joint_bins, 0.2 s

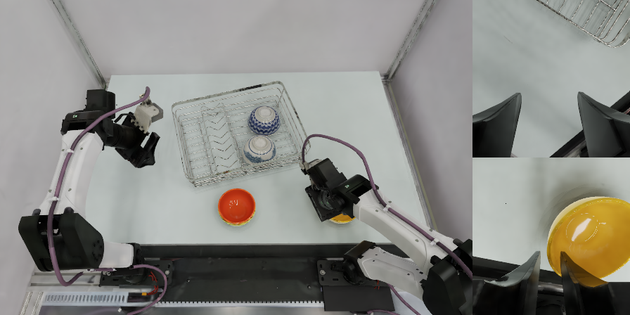R joints 31 59 36 -49 11 6, 163 -238 66, 36 0 -93, 39 -91 15, 23. L joints 3 79 75 -63 24 42, 288 278 197, 39 -39 -84, -70 -72 1, 65. Camera -176 -5 945, 51 3 -86, 1 -100 -3

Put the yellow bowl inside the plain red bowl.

128 128 125 131 128 128 69 128 128 128 128 128 128 193
